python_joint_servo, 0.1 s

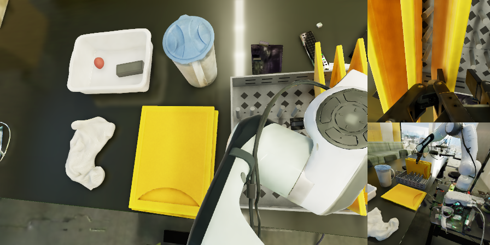R joints -32 28 1 -105 -6 151 -31, 618 -378 284, 24 -20 -95, -5 98 -21, 36. Camera 453 -195 906, 25 24 -94, 6 -97 -24
arm.servo_j([-0.563, 0.486, 0.021, -1.832, -0.106, 2.632, -0.541])
arm.gripper.move(0.036)

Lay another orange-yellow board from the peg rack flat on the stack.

arm.servo_j([-0.560, 0.538, 0.017, -1.780, -0.106, 2.658, -0.531])
arm.gripper.move(0.032)
